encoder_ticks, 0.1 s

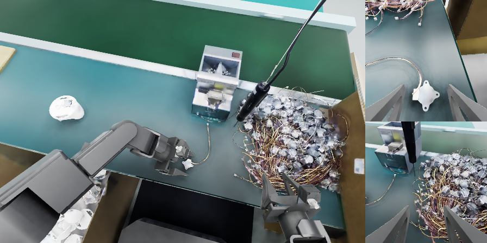R joints 4 15 8 -108 -14 3 37, 428 -183 134, 87 23 -43, 26 -97 0, 48. L joints 40 -19 -50 53 5 -66 2, 435 39 18, -7 -79 -62, -100 8 0, 61. Camera 319 25 619, 39 10 -92, 23 -97 0
2091,2215,2140,814,1884,2077,2473,48,2500,1836,1483,2648,2101,1294,2070,61

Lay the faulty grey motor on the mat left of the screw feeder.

2091,2215,2140,814,1884,2077,2473,49,2500,1836,1483,2647,2101,1294,2071,48
